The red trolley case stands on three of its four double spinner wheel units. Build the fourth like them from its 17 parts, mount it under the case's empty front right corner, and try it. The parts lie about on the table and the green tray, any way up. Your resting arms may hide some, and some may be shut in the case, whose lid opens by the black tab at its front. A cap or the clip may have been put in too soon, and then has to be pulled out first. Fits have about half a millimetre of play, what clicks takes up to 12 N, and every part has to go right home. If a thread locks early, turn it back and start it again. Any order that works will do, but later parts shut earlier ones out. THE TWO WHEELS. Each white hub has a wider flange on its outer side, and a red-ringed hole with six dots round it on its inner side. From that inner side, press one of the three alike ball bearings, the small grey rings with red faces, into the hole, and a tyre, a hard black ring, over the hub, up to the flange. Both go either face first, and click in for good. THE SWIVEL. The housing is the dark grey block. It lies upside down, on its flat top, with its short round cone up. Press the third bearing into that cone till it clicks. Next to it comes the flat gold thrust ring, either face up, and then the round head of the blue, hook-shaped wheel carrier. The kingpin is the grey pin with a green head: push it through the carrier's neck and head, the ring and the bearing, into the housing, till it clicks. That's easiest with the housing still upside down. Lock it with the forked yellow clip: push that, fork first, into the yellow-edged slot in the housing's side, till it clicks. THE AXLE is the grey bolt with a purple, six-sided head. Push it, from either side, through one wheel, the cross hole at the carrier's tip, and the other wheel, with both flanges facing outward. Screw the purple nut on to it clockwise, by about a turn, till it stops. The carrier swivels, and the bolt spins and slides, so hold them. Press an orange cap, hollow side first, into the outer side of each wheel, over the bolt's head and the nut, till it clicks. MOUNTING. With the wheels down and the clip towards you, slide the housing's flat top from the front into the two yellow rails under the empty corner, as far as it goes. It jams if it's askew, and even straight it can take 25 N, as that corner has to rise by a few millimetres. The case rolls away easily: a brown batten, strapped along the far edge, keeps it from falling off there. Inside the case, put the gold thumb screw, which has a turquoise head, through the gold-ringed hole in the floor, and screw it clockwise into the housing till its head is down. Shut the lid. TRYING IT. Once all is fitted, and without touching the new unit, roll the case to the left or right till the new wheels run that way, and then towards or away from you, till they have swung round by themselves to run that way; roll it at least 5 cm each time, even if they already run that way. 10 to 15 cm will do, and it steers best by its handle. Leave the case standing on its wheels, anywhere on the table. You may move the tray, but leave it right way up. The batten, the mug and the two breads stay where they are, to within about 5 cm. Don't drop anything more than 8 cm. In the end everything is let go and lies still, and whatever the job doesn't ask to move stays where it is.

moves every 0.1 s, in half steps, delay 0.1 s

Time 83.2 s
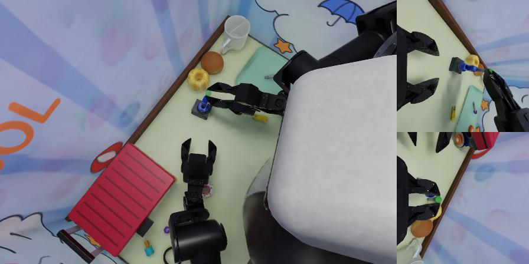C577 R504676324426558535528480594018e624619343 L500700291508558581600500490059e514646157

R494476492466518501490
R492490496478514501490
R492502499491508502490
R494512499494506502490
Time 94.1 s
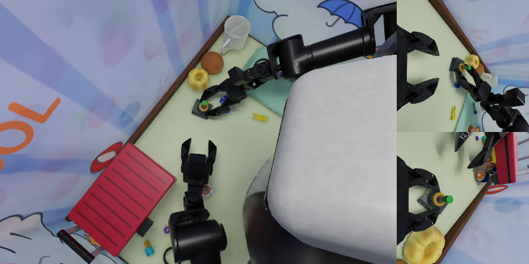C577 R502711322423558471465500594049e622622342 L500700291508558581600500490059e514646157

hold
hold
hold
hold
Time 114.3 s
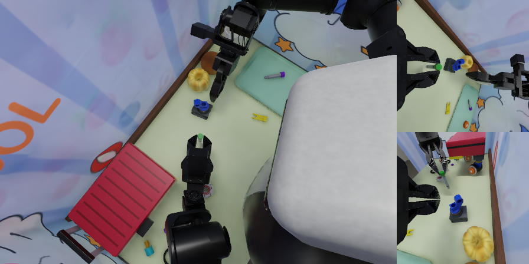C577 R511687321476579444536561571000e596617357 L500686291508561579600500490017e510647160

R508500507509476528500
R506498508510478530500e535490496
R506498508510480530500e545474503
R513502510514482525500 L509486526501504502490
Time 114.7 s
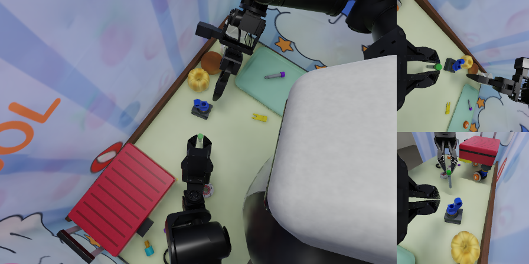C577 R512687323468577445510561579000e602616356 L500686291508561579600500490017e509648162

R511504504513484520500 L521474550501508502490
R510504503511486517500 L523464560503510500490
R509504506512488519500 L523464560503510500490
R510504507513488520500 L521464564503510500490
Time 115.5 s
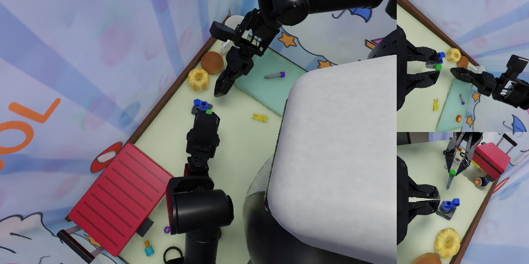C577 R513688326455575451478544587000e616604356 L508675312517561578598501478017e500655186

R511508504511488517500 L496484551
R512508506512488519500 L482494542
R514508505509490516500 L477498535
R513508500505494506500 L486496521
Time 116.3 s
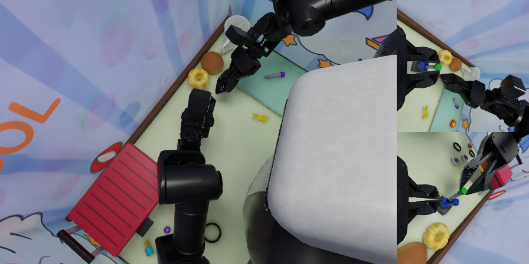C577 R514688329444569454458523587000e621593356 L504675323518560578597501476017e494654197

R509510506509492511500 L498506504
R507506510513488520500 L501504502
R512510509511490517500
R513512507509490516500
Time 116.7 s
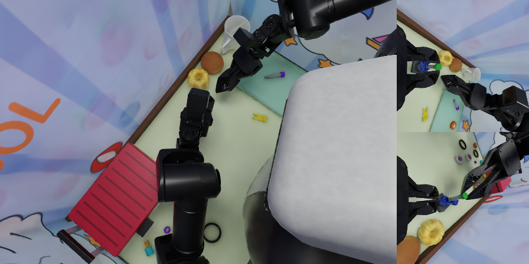C577 R514689330439565455449511585000e621592356 L503676323519560578597501476017e494654197

R510510510512488519500
R510512510512490516500 Le489496499
R508510507505496506500 Le489496499
R504504502
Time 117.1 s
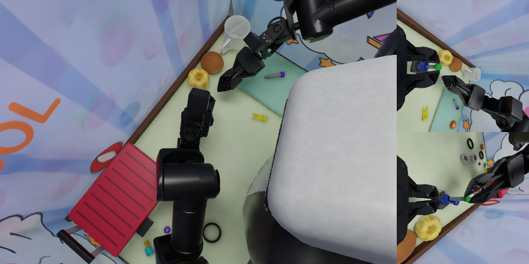C577 R515690331435562455443500582000e622592356 L504676323519560578597501476017e493653197

hold
hold
hold
hold
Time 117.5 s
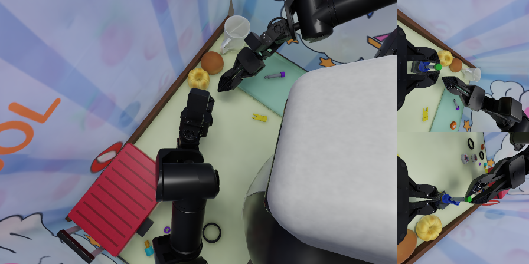C577 R516690331435561455443500582000e622593356 L504676323519560578597501476017e493653197

hold
hold
hold
hold
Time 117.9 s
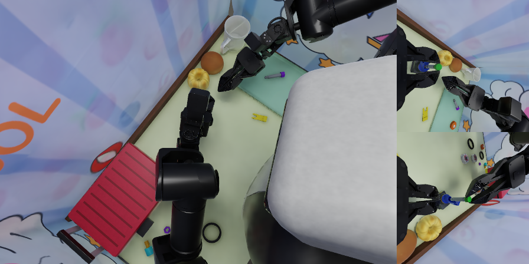C577 R516690331435561455443500582000e622593356 L504676323519560578597501476017e493653197

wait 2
L502506499
L500510497
L502514496
L500514497
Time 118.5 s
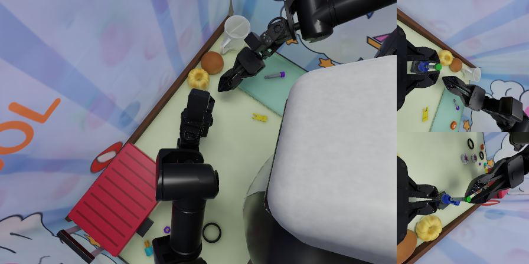C577 R516690331435561455443500582000e622593356 L504677323519560578597501476017e493653196

L500514500
L499514498
L499508498
L499504498
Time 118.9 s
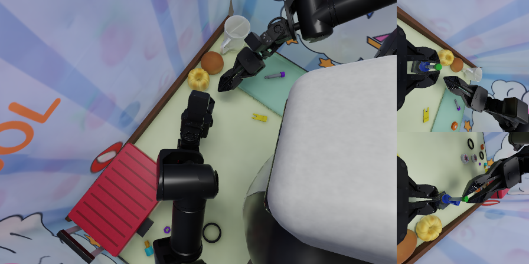C577 R516690331435561455443500582000e622593356 L504679323519560578597501476017e493653196

hold
hold
L500514500
L500526500
L500534497
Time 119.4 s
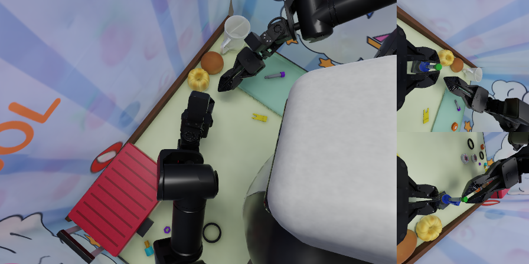C577 R516690331435561455443500582000e622593356 L504681323519560578597501476017e493653195

L499530498
L499520498
L500516497
L499516498
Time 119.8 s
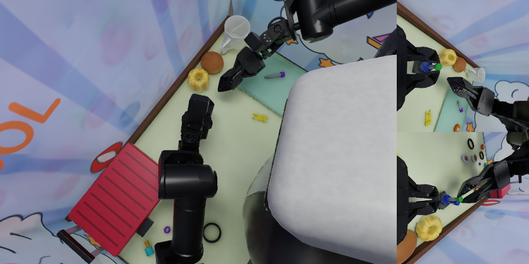C577 R516690331435561455443500582000e622593356 L504685324519559578597501476017e494654193

L500520497
L499520498
L500520497
L500516497
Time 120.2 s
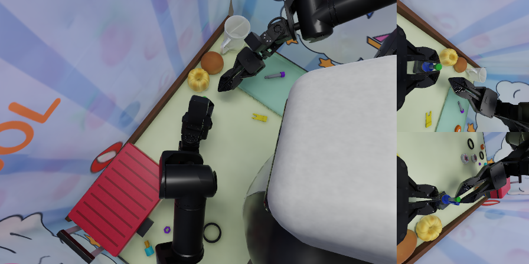C577 R516690331435561455443500582000e622593356 L504688324519560578597501476017e494654193

L500510497e490496500
L499504498e490496500
hold
hold
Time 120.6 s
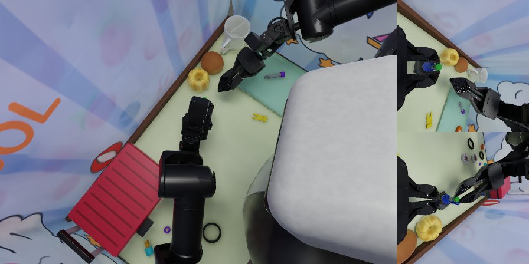C577 R516690331435561455443500582000e622593356 L504689323518560578597501476017e493653192

hold
L499502498499500498514
L499502498499500498512
L500500500499500498510
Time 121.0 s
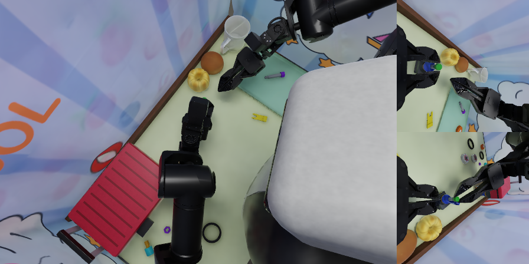C577 R516690331435561455443500582000e622593356 L504690323519560578597501476025e493653192

hold
L501496502
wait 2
L497482480
L493468458503496500500
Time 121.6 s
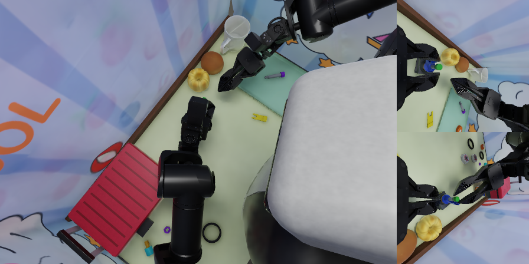C577 R516690331435561455443500582000e622592356 L504688322519560577597500476028e494653190

R479488483506510491500 L493492455508486501537
R457476467511518481500 L502526463509478498537
R456462458507510490500 L510538470505482496528
R456462463507510492500 L510534477504482499511
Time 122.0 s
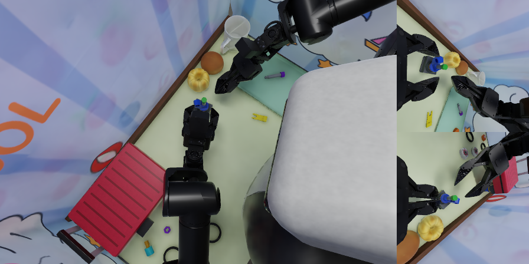C577 R512689328438569463450501587000e621592356 L503688316511556582599501486058e500654181

R464476472509512488500 L503532480506482501500
R456464466505508494500 L511536479505486496500
R462470476506508495500 L507530482503488498500
R472478486504504499500 L502520486500492500500
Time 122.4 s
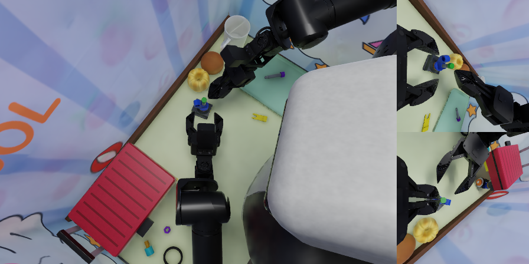C577 R506685323442577473459501591000e619599356 L504693313501551586600501498064e508653174

R484486492 L503518488503492500500
R496496501 L501518489503490500500
L505528484502490499500
L503518490502492499500
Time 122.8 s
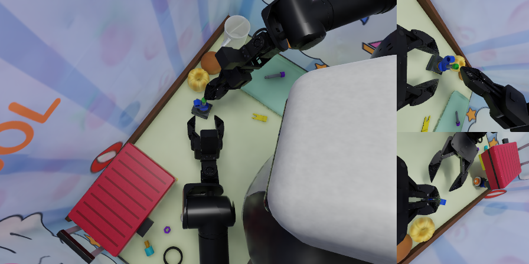C577 R504683322442577473459500591000e618603355 L504696311496549587600501504064e513653171

L503516490500494500500
L501512494503494500500
L504514492503494500500
L504516489502494499500
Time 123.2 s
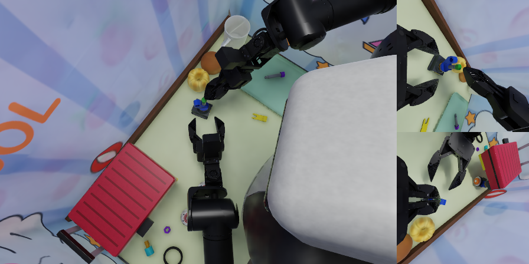C577 R504683322442577473459500591000e618603355 L504698310492547588600500509064e515652169

L505510494
L502508496
hold
hold
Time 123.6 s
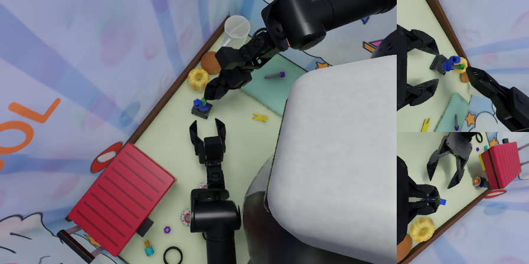C577 R504683322442577473458500591000e618603355 L505699309491547588599500510064e517652168

hold
hold
hold
hold
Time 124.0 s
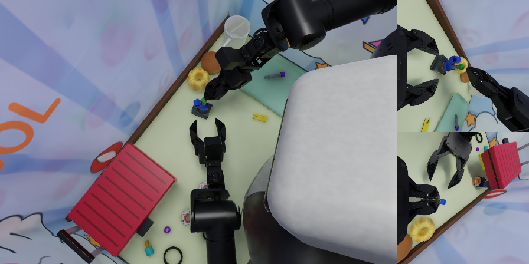C577 R504683322442577473458500591000e618603355 L505700309491547588599500510064e517652168

hold
hold
hold
hold
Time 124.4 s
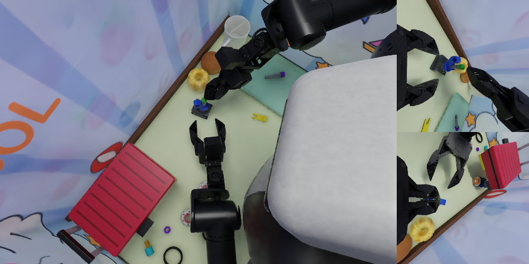C577 R504683322442577473458500591000e618603355 L505700309491547588599500510064e517652168

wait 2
R500514500
R500528500
R503534498
R505530496
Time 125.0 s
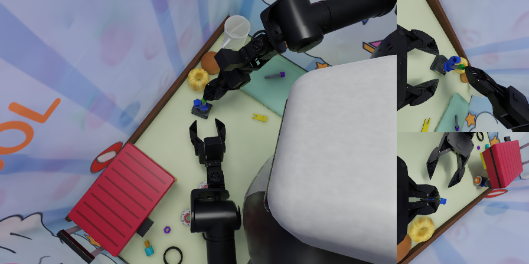C577 R503687322441576474458499591000e618605354 L505700309491547588599500510064e517652168

R503528498
R503528498
R505520496
R506516498
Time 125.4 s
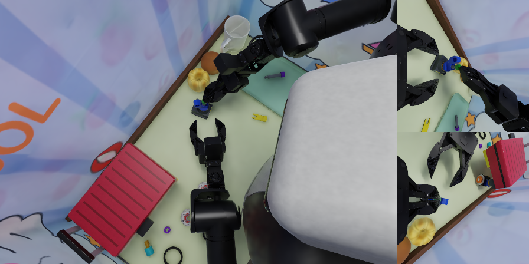C577 R503691322441576474459499591000e618608353 L505700309491547588599500510064e517652168

R504518499
R504520499
R506514498
R506512498
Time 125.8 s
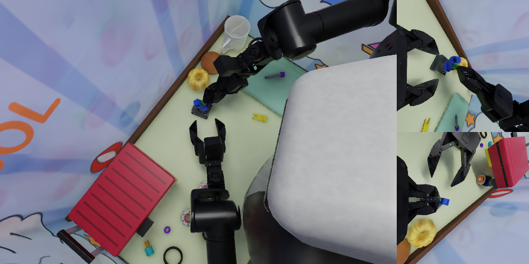C577 R503693322441576474459499591000e618610353 L505700309491547588599500510064e517652168

R507514500
R509516498
R509518498499502496500
R508512497
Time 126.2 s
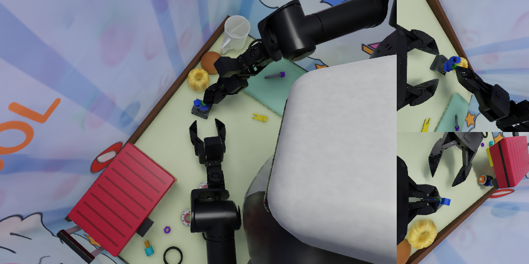C577 R503695322441577474459500591000e618610352 L505700309491547588599500510064e517652168

R506508498
R507508500
R507506500
R507506500
R507508500
R507506500
R507506500
R506506501
R504506499
R504506499
R506506501
R506506501
R502494506499498498500
R500482513499496498500
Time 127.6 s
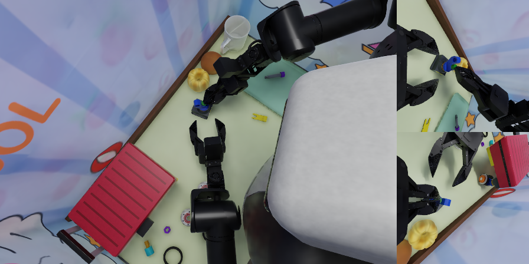C577 R504695322442577473459501591000e617610353 L505700309491547588599500510064e517652168

R487486533500488500500
R471490548502482503500
R463498531502484503500
R458496502501488504500
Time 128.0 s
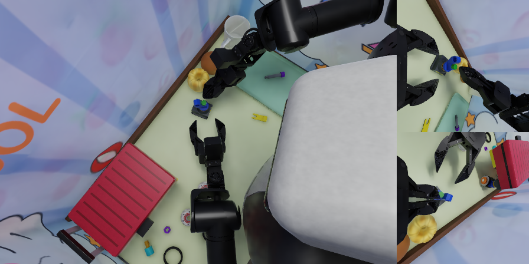C577 R501694328446578467449501586000e614612353 L505700309491547588599500510064e517652168

R463494478500488503500
R469494473500486503500
R479492466501484504500
R489494466501486504500
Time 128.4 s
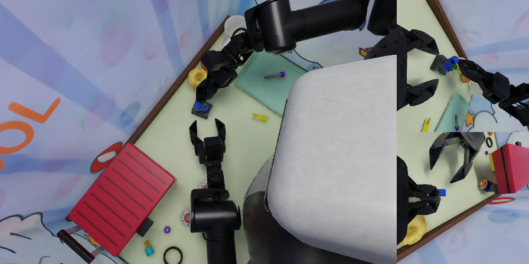C577 R496695323449577462441501581000e609617353 L505700309491547588599500510064e517652168

R485482474500488503500
R475472487500492503500
R485450494
R510438490
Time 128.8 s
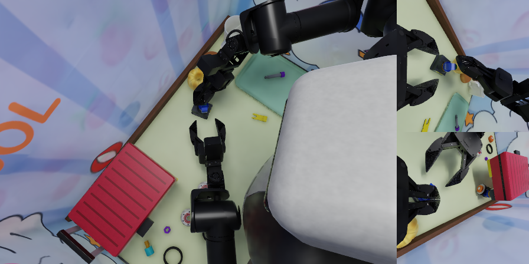C577 R495691319451577459437501578000e608617353 L505700309491547588599500510064e517652168

R509456496e514486502
R500482500e505504496
R496494498
R494494499
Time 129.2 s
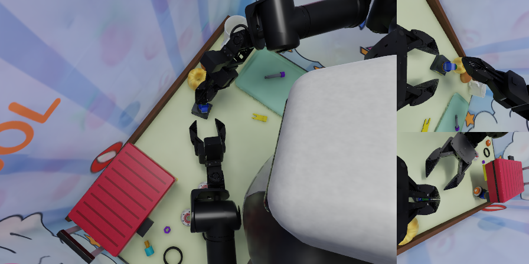C577 R497686318450577459437500578000e609615354 L505700309491547588599500510064e517652168

R494494499
R496494498
R497494500
hold
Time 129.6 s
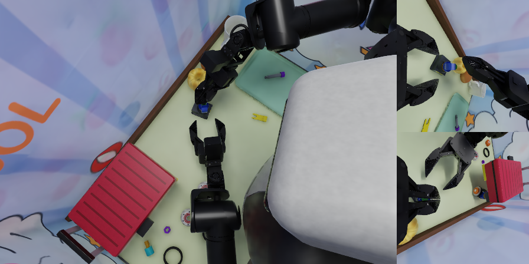C577 R496685318450576459437500578000e609615354 L505700309491547588599500510064e517652168

hold
hold
hold
hold
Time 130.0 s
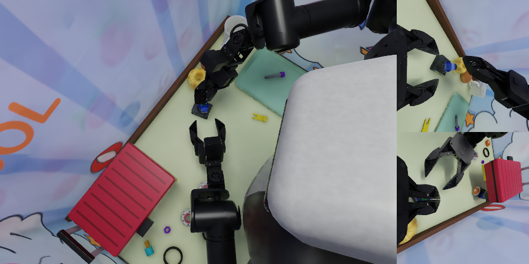C577 R496685318450576459437500578000e609615354 L505700309491547588599500510064e517652168

hold
hold
hold
hold
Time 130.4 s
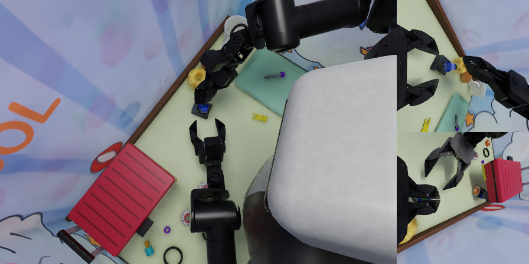C577 R496685318450576459437500578000e609615354 L505700309491547588599500510064e517652168

hold
hold
hold
hold
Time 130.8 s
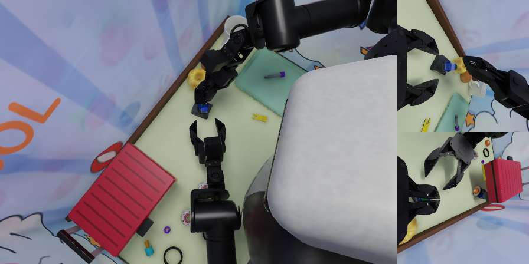C577 R496685318450576459437500578000e609615354 L505700309491547588599500510064e517652168

hold
hold
hold
hold
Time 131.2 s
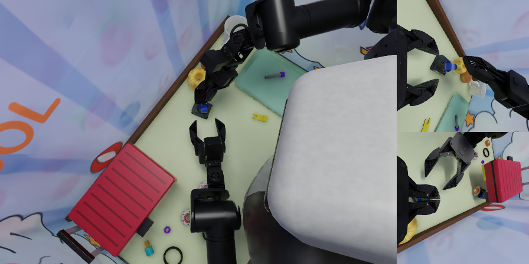C577 R496685318450576459437500578000e609615354 L505700309491547588599500510064e517652168

hold
hold
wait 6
R508500494497512490535 L496512518
R516498488494526482535 L495526536501502502500
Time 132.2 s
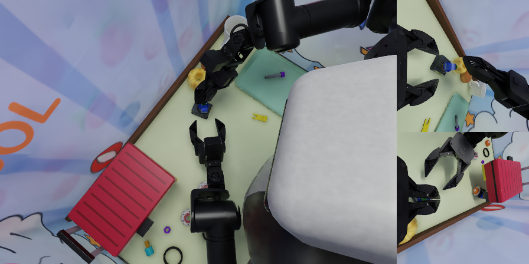C577 R498686319451578461440503580005e609617353 L505701310491547588599500510064e517653170

R514490482494528482529 L495532546
R515490483494528482511 L497534545501504502500
R516492485494530482500 L497526542
R519494485494532482500 L496522538
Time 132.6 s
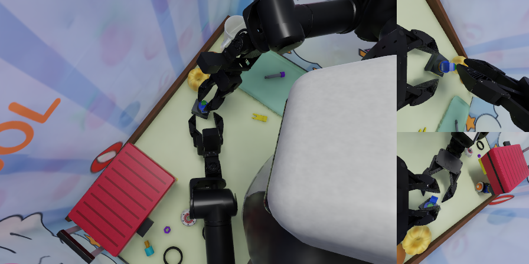C577 R502685316456584468460514591033e608623350 L504707319492546588600501509064e516655178

R536504488495530494500 L498516534
R550512489499530506500e587504456 L498514530
R554520491500522500500e580476479 L499508518e482502519
R560526492501514502500 L500502510500502500469e479500509
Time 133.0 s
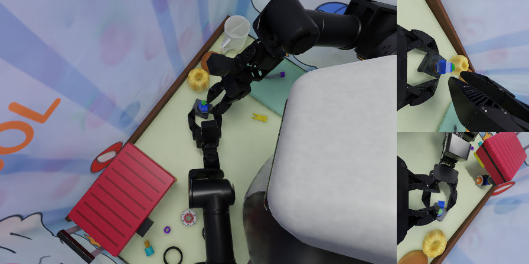C577 R510687313452584476479516597033e617627341 L503709324492546589600500509064e515657183

R558528501504516512500 L501502502500502500469
R584540491504518509500 L500502500500502500475
R566532487501510502500 L500504497500502500489
R563530487502510503500 L500504497500500500489
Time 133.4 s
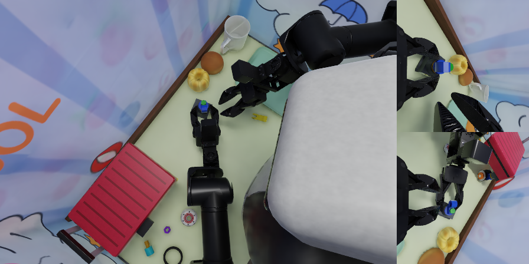C577 R520692313443581484488511599033e635616334 L503709325493545589600500508045e513657184

R560526499507516512500 L500504497500500500489
R586540484502518509500 Le482498499
R563530487498512501500 Le480498500
R561532491500512503500
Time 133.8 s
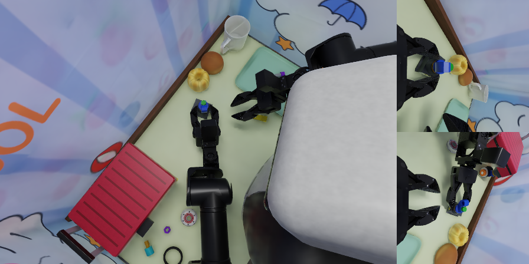C577 R529695314435575493497506600033e647607323 L503709325493545589600500508045e512656184

R558526501504516512500
R587544492502520509500
R560532489500514503500
R558532491500512503500
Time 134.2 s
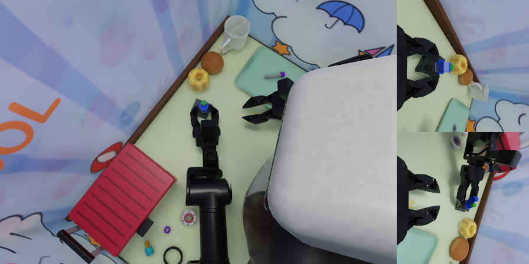C577 R542701313429570503508504600033e655600309 L503709325493545589600501508045e511656184

R557526499506516511500
R578542493503518508500e516492419 Le483498501
R556530490501512504500e508500441 Le483498501
R544524494501510504500
